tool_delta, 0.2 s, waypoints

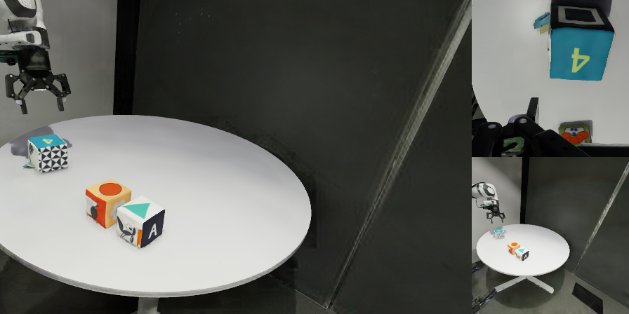R -462 369 845, 27 93 -25, 68 0 74, 83. Camera 534, 9 42 90, 98 -20 0

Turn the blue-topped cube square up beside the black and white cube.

R522504528501501504501
